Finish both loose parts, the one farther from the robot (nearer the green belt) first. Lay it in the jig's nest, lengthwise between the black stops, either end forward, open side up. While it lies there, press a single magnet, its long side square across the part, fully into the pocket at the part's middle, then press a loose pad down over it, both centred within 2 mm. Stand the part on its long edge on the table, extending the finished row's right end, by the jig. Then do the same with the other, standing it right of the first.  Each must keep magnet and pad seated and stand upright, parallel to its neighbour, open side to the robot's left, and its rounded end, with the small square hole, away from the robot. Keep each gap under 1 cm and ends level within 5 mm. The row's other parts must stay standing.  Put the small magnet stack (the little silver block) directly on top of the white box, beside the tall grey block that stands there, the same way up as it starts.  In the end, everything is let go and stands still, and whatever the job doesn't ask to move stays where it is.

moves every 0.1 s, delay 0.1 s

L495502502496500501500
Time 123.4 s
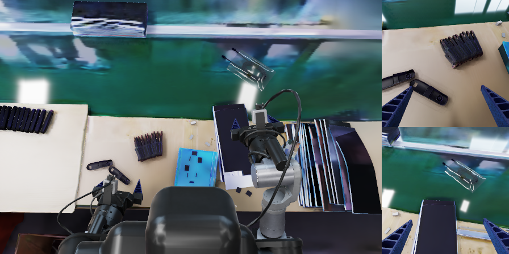C573 R553764340491558581599496514104e561759235 L444794295516556581598497483104e425733178

L491504504493500501500
L479506512484499502460
L468511516475499504460
L461507523471494504460e456545587
L457508525469489504474e461537605
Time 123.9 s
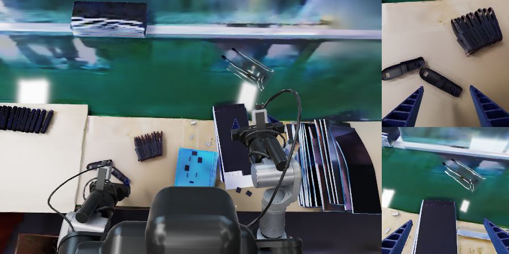C573 R553764340491558581599496514104e561759235 L435799297512578561599495486064e417743193

L462507523473478502487e481527596
L469504521479469500500e498517579
L481505513485465497500
L485504509489462497500
L489504506492461496500
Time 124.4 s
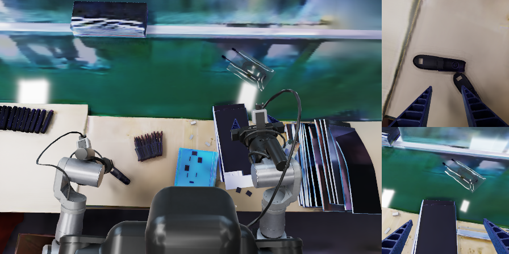C573 R553764340491558581599496514104e561759235 L419804306492597522589497545046e410753233

L489503506493461496500
L489504504493463496500e473480524
L490504505495462495500
L491503504497461494500
L492502504497460494500e496495509
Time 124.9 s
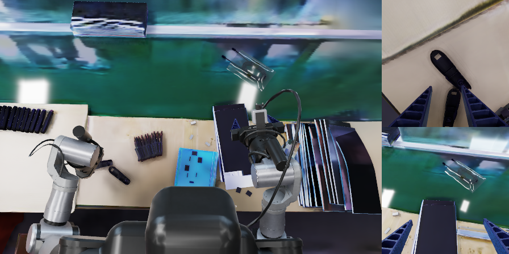C573 R553764340491558581599496514104e561759235 L414805308492600505533498594046e404748245

L492503503498463494500e497496505
L492502504500466495500
L495502502500475496500
L497502501499484498500
L498501500499492499500e491494499
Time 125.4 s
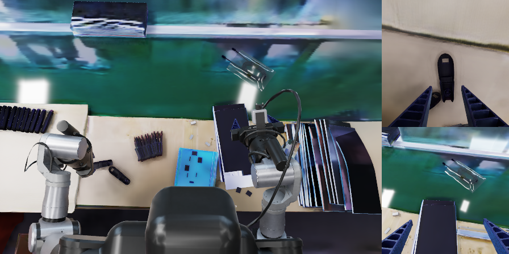C573 R553764340491558581599496514104e561759235 L411806310499600501480499598046e404748246

Le489493499
L498500499
hold
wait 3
L500506499500501500500
L501512499
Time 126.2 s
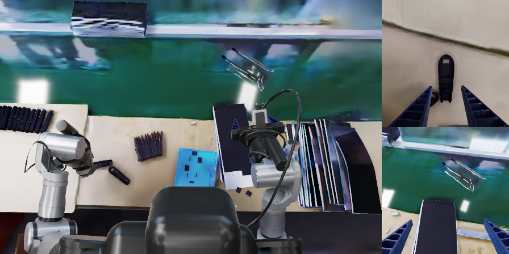C573 R553764340491558581599496514104e561759235 L411807310499600501479499598046e402747246

L501520498500502500500
L502526499e491495496
L501520498e488492498
L498512497
L500505499500501500472
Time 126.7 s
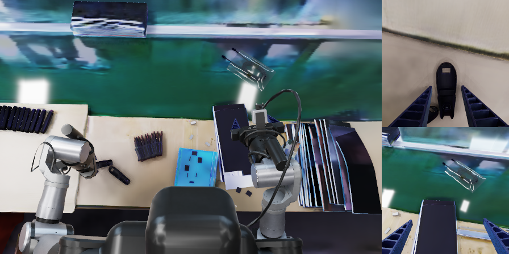C573 R553764340491558581599496514104e561759235 L412816310499600501481499598046e400746245

L500502499500501500472
L500500500500500500484
L500500500500500500491
L500500500500500500491
L500500500500500500491
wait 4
L503495500500502500490
L506490500500503500490
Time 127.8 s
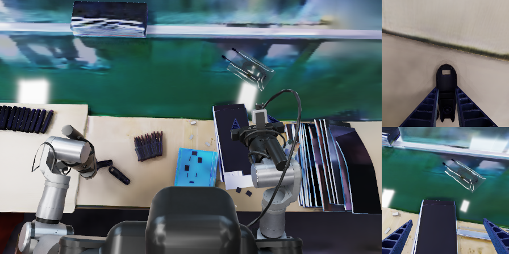C573 R553764340491558581599496514104e561759235 L412816310499600501482499598027e400745246

L520483501499511501490
L532477502499519501490e491487518
L546479504499527501490e494486526
L551483502498532503490
L559487502498533502490
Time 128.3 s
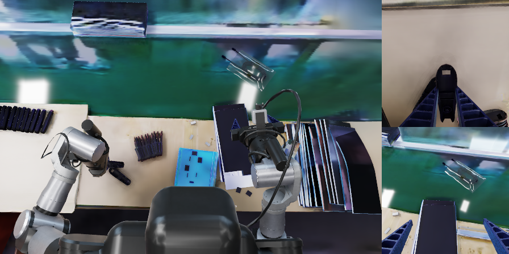C573 R553764340491558581599496514104e561759235 L430807309497600498519503598027e400741255

L560489503499533502490
L559491503499534502490e521489541
L558492503499534502490e524485543
L556493503500534504490
L559495502499534503490
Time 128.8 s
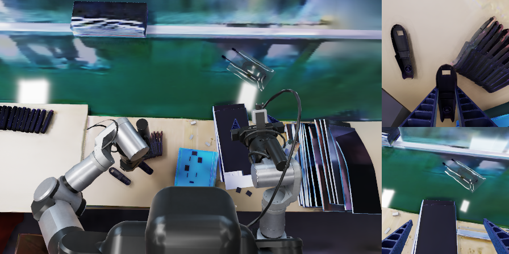C573 R553764340491558581599496514104e561759235 L458803309492600499569506572027e412738272

L558496503500534503490
L557497503501533504490e546482532
L557500502501533504490e548478529
L556502505502534504490
L549506503501529503490
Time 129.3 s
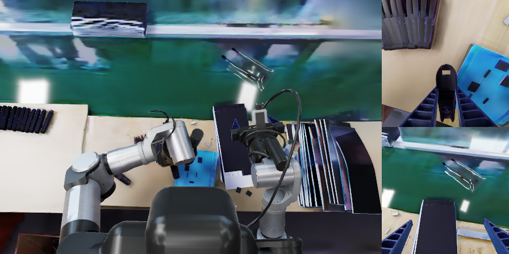C573 R553764340491558581599496514104e561759235 L489802309488599505598511517027e436732287

L542508503502524502490
L526508503502515502490e527485506
L515507501501508501490e516485507
L504503504501504501490
L502500501
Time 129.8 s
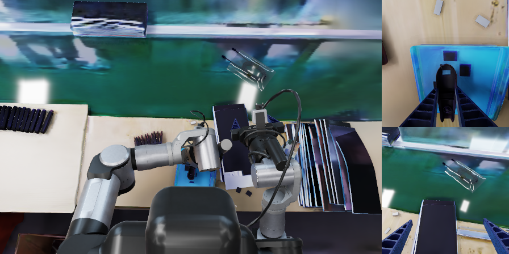C573 R553764340491558581599496514104e561759235 L504806310488599511598513486027e452727290

hold
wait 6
L500506499
L500513499
L499513499
L498510499e502496502
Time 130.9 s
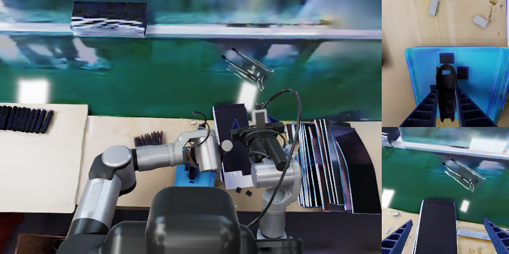C573 R553764340491558581599496514104e561759235 L505809310488599511598513485027e453727289

L502505499e505492504
L503501502
L503500501500499501514
L501500500500499500512
L499500500500500500508
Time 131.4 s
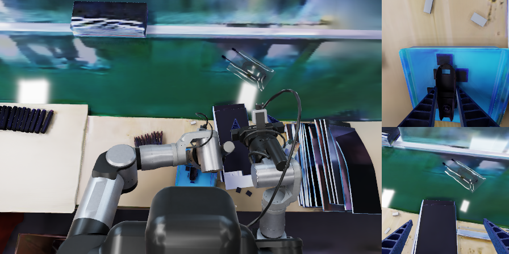C573 R553764340491558581599496514104e561759235 L506811309488599511598514486034e455725290

hold
hold
hold
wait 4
R500500500500500500460 L499496500
R500500500500500500460 L499492500
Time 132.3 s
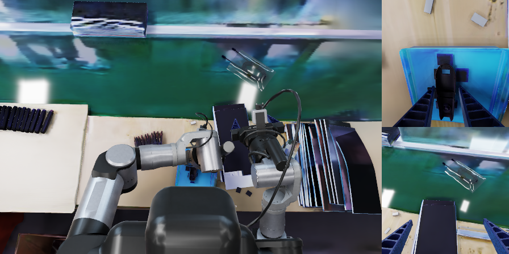C573 R553764340491558581599496514097e562759235 L506811309488599511598514486038e454725290

R500500500500500500460e520496499 L489483499500499499500
R500500500500500500460e526495499 L479477498500499498500
R500501499500499499462 L464479495500498497500e451486510
R499500500500500500479 L453482491500498496500e439486505
R500500500500501501494e523494500 L444486492500498496500
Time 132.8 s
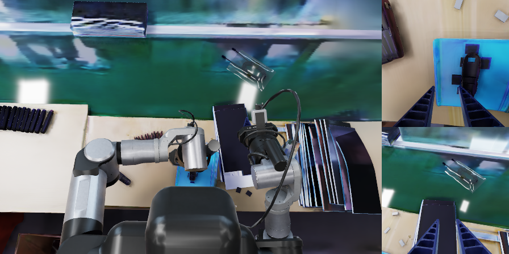C573 R553764340491558581599495514021e567758234 L490801309490599511599511490038e435720292

Re528492500 L445489489499497495500
L444492490500497495500
L444493490500497495500
L448494490499497495500
Re517494501 L453495492500498495500
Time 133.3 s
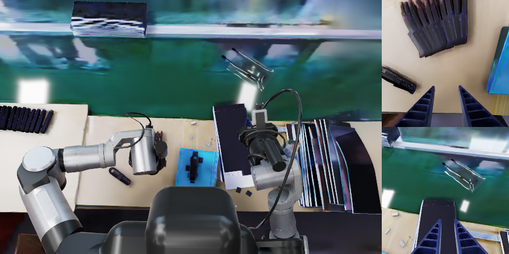C573 R553764340491558581599496514020e572756234 L463797305497600510600503495038e406714286

Re516494501 L468497495500498497500
L481498496e483496484
L494498499e493501492
hold
hold
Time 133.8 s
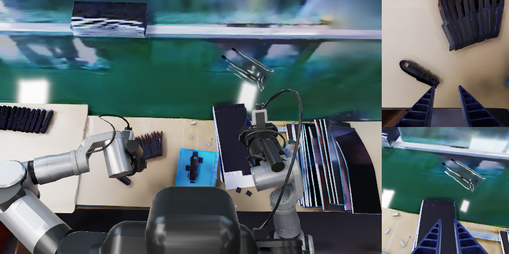C573 R553764340491558581599496514020e575755234 L450796303501600509600500497038e392710277

hold
hold
hold
R496502501499498500500e501499503
R482509503497494500500e500499510
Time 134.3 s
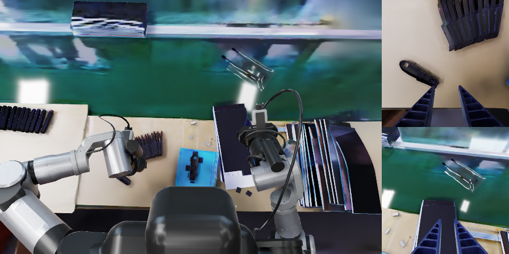C573 R553764340490558581599497515020e576755236 L450796303501600509600500497038e392710277

R466519505493490501500e498498519
R450527504490486501500e496497528
R441532502487482499500e494494535
R435537496485478497500e492491541
R437538490484477495500e491488543
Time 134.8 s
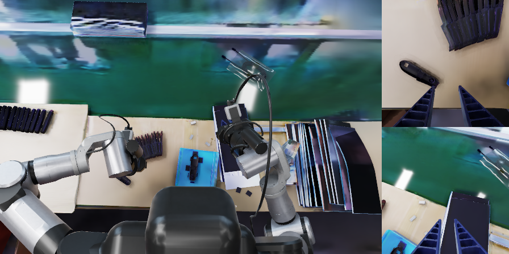C573 R529777341471570565592502539020e574753247 L450796303501600509600500497038e392710277

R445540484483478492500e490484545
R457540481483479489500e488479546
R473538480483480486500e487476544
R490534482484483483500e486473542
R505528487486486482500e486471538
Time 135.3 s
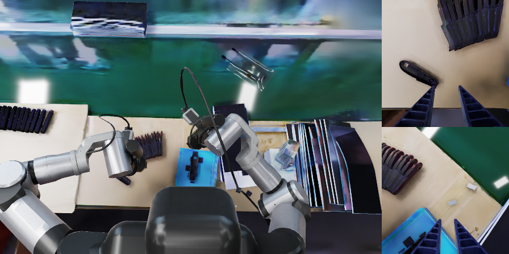C573 R505797331467591526571506570020e569743270 L450796303501600509600499497038e392710277

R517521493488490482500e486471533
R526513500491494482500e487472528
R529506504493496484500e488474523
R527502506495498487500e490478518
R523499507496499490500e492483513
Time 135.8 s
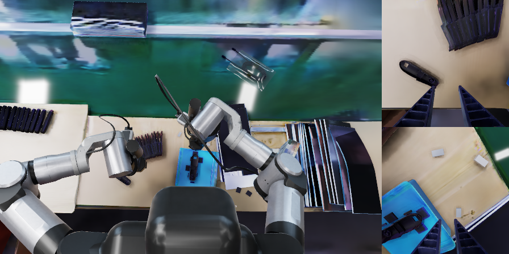C573 R514805328492600503562502579020e563730284 L450796303501600509600499497038e392710277

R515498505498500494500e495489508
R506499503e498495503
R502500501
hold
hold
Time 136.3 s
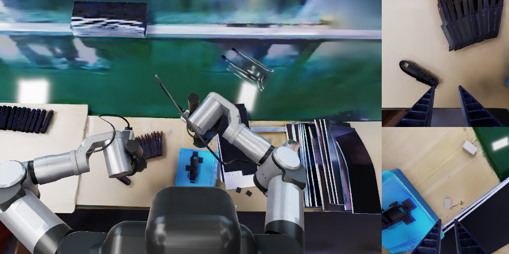C573 R519804330499600501561500579020e561726287 L450796303501600509600499497038e392710277

hold
R501504501
R501510500
R501519499
R500525497
R501524497
R501521498
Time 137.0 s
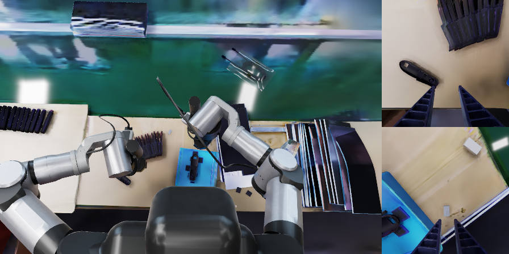C573 R520812330499600501562500579020e560728286 L450796303501600509600499497038e392710277

R500513499
R500507499
R499503500
hold
R499501499500500499479
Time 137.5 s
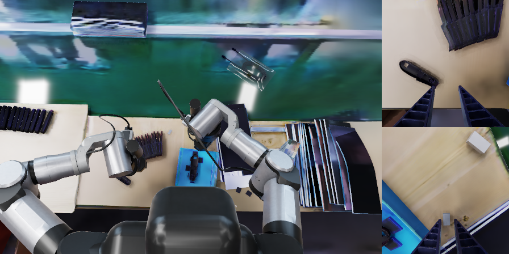C573 R520817330499600501562500578020e558730286 L450796303501600509600499497038e392710277

R499501499500499499479
R499500499500499500492
R500500499500500500492
R500500500500500500492
hold
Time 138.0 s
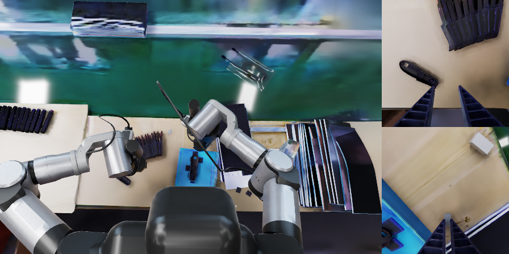C573 R520817329500600501561499579009e558730285 L450796303501600509600499497038e392710277

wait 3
R500494499
R499489497500498500492
R492480488501492500492
R487472480502488499492
R480475467503480499492
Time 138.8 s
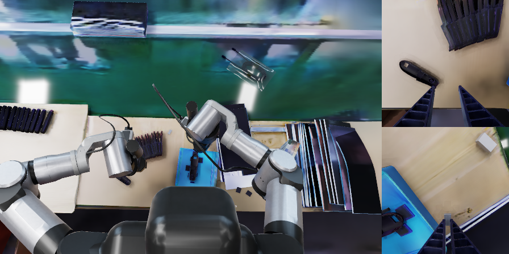C573 R518809325501600502554498584009e561729285 L450796303501600509600499497038e392710277

R476480459504475499492
R476491457504475499492
R478498461504476499492e500494504
R485502471502484499492e499491506
R492502485502490500492
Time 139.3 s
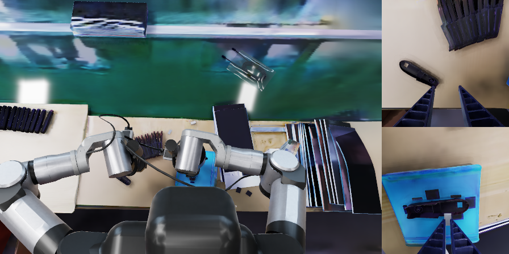C573 R508805307501600508519492598009e564729285 L450796303501600509600499497038e392710277

R496502493501495500492
R498501497
hold
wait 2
R499504499
R499508500
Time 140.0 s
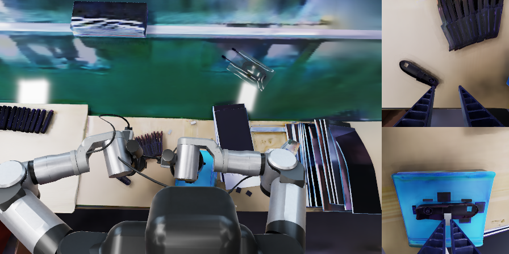C573 R506806305501600510513490599009e563728286 L450796303501600509600499497038e392710277

R500511499
R500512499
R500508499e499496503
R500504499e500494504
R501501502
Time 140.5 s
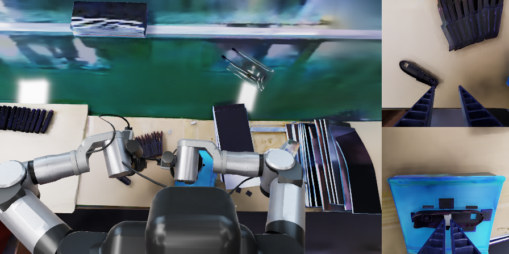C573 R506810304501600509512491599009e563729285 L450796303501600509600499497038e392710277

hold
R501501501500501500514
R501500501500501500506
hold
hold
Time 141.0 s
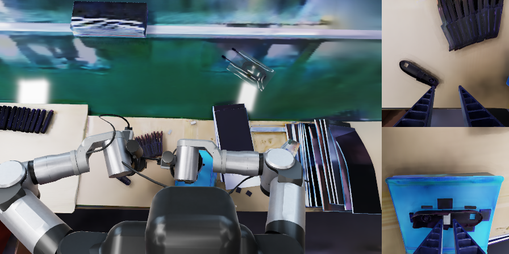C573 R506810305501600510512490599016e562728286 L450796303501600509600499497038e392710277

hold
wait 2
R501496500
R500491499
R498492500
R497495500
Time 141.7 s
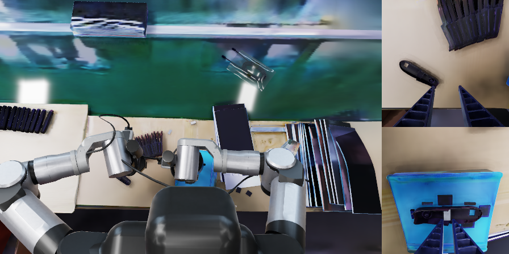C573 R506809304501600509513491599015e563727286 L450796303501600509600499497038e392710277

R499498500500500500485
R499499500500500501485e500493504
R499503501e500494504
R499506501
R499506500
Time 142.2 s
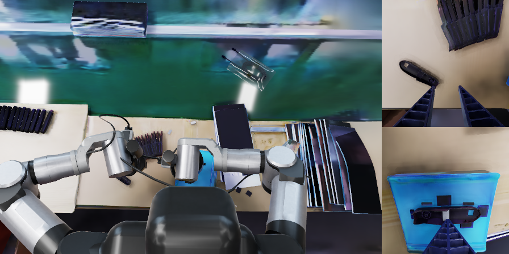C573 R507809305501600510514490599000e563726287 L450796303501600509600499497038e392710277

R498505499
R498503499
R498501498
R498501498
R498501498
R498501498
R498501498
R498501498
R498501498
R498501498
R498501498
R498501498
R498501498
R498501498
R498499498
R498497498
R496492502500501501500
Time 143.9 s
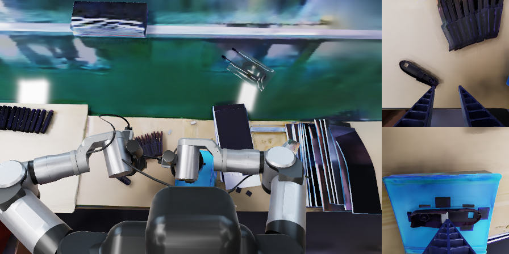C573 R506810305501600510513490599000e563726287 L450796303501600509600499497038e392710277

R493487507500502503500
R485487520500505507530
R480489531500508511530
R475494541501512513520
R472498546501514515500
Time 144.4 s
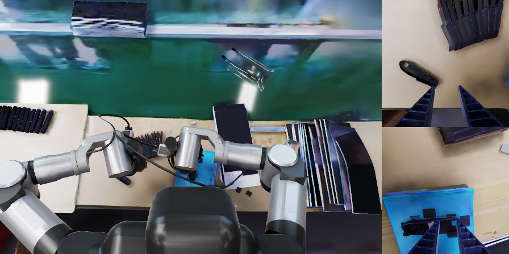C573 R500806314490599510523493597027e562725288 L450796303501600509600499497038e392710277

R470502547501513516500
R471504547502513515500
R475507541502512513500
R479508535502511511500
R487507523502507508500
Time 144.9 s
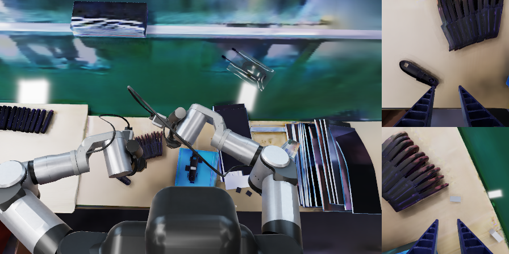C573 R484808339466592520547498588029e555727288 L450796303501600509600499497038e392710277

R491505513501504505500
R495503505
R497499502
R498498501
R498498501
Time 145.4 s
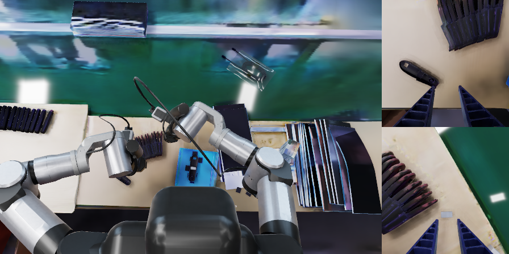C573 R483810343464591522550500586029e552728287 L450796303501600509600499497038e392710277

R498498501
R498498501
R498499500
R499499500
hold
R499505500
R499511499
R501517498
R502521498
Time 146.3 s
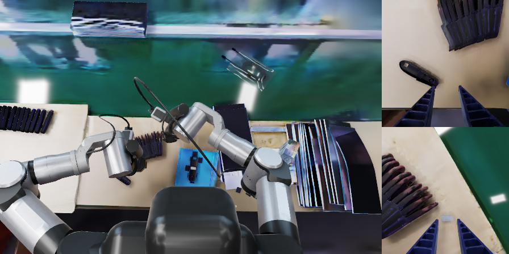C573 R482812343463590522550500586029e551728287 L450796303501600509600499497038e392710277

R502515499
R502508499
R501503500
R500502499
R500502499
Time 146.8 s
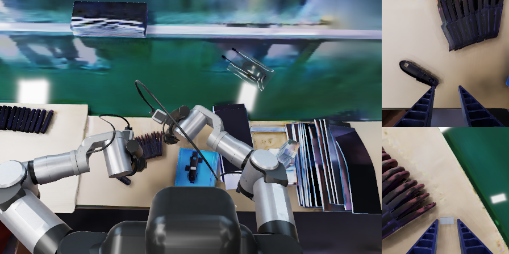C573 R482817343463590522550500586029e549730286 L450796303501600509600499497038e392710277

hold
hold
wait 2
R500500500500499500480
R500500500500499500480
R500500500500500500490
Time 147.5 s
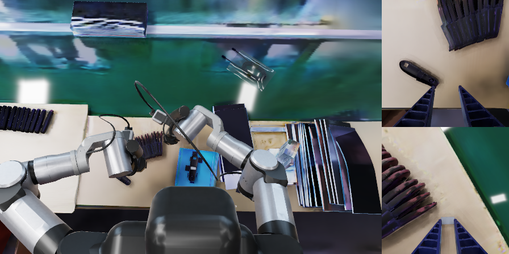C573 R482817342463590521550500587019e550730286 L450796303501600509600499497038e392710277

R500500500500500500491
R500500500500500500491
R500500500500500500491
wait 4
R501498500
R503496499
R516493497
R528491494
R543494490
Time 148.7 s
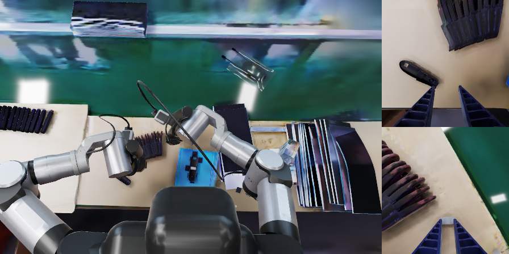C573 R486815341463590522550500587019e555730285 L450796303501600509600499497038e392710277

R551495487
R552501486
R545504487
R530505491
R518504496
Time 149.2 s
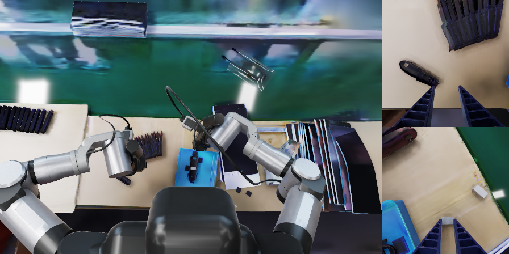C573 R510815335463591521550500587019e577730279 L450796303501600509600499497038e392710277

R506503498
R503504500
R501502501
hold
R500501500500500500514
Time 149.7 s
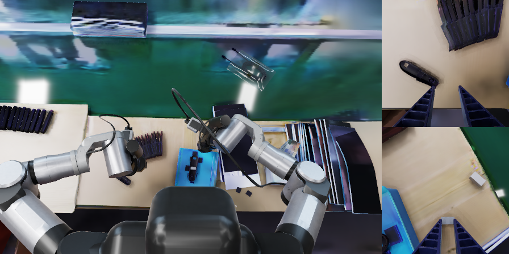C573 R513816335463590522550500587019e580730278 L450796303501600509600499497038e392710277

R500501500500500500511
R500500499500500500506
hold
hold
hold
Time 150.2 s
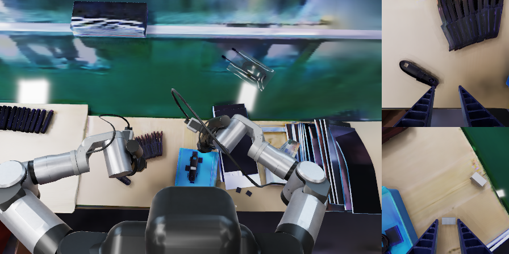C573 R513817334463590522550500587029e581730277 L450796303501600509600499497038e392710277

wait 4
R501498500
R501495500
R503488497500500499500
R504482495
R512478485499501497500
R521478475497502495500
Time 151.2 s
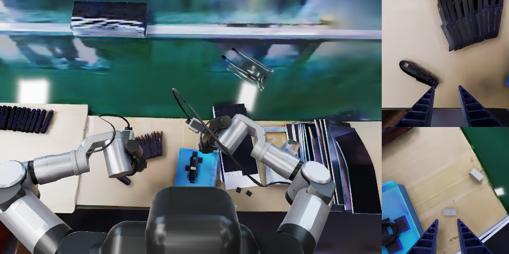C573 R517810331466592521552500586029e585727276 L450796303501600509600499497038e392710277

R528483465496501493500
R533489459495501492500
R534495456495501492500
R535498455495502492500
R535500454494502492500
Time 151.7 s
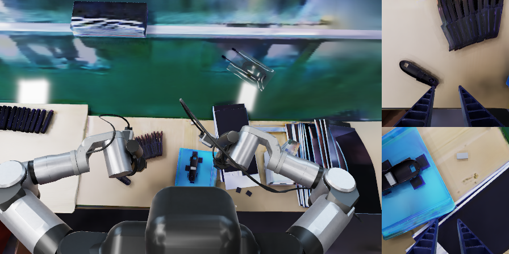C573 R532805312479597515555499584029e597721271 L450796303501600509600499497038e392710277

R536502455494502492500
R536504456494502492500
R535505455494502492500
R531507460495502493500
R527508465495502494500
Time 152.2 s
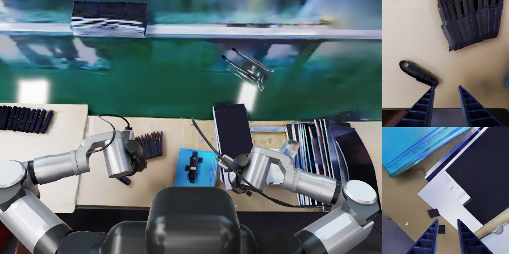C573 R552807287495600504559500581029e606717261 L450796303501600509600499497038e392710277

R518507477497501495500
R511505486498500497500
R504502493
R501501498
hold
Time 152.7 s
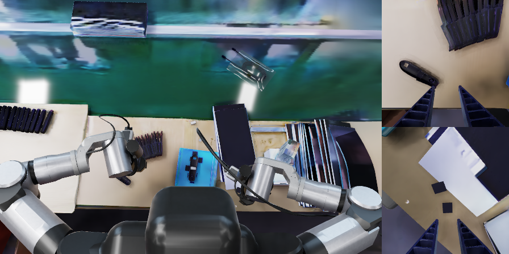C573 R558809281500600501560499580029e609716257 L450796303501600509600499497038e392710277

hold
R500506500
R500511500500499500500
R500516499
R500519499500499501500
R500514499
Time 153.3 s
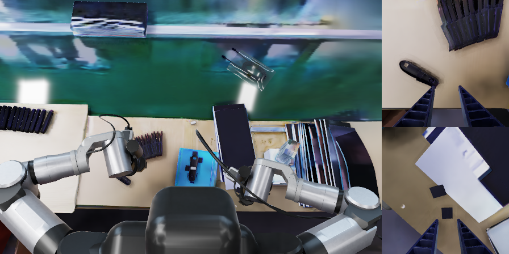C573 R558814281500600501559499581029e608718257 L450796303501600509600499497038e392710277

R500507499
R499503500
hold
R499501500500499500480
R499500500500499500480
